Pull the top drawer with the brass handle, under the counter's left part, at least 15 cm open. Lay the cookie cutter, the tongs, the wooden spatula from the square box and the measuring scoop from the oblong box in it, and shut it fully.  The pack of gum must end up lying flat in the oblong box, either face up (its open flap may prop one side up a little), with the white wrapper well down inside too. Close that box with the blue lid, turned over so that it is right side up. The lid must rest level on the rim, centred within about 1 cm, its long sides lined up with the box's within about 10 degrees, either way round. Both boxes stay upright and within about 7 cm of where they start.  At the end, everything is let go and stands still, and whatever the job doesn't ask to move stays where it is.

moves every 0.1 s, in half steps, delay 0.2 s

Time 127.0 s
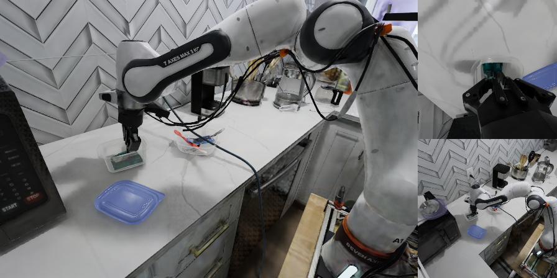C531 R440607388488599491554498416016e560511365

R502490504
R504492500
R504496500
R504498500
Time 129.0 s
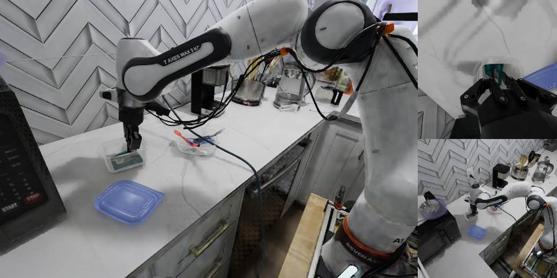C531 R440606389489599492552500415029e560510364

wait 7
R500478500
R500456500
R500420498
R500392496
R501402462504516500500
R503424430506530498500
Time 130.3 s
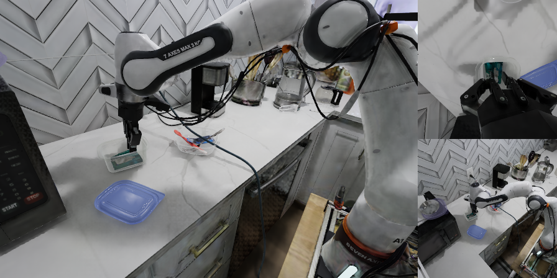C531 R440601390489599494552500415029e561509363

R507462394510544497500
R515490373513552493500
R521508369517558491495
R525512375521562493495
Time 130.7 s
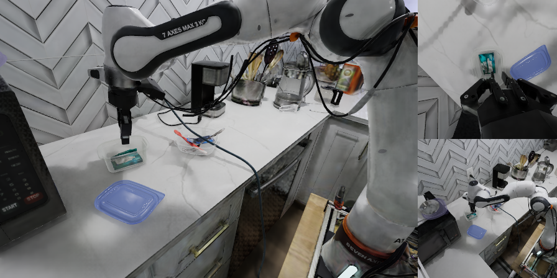C531 R439589380490599498540502408029e563504356

R524512381521564493494
R524510385521564493500
R524508387521564493500
R520508387521562493500
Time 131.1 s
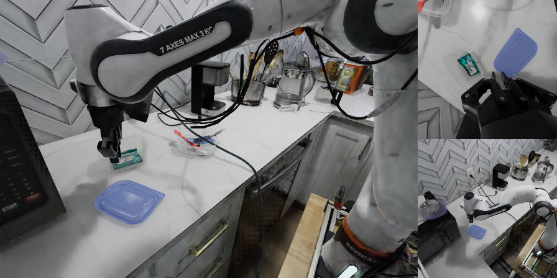C531 R441591359495600509510509401022e563501347

R518508391521560493500
R511506395519558493500
R502504416514548495500
R493508433510538497500
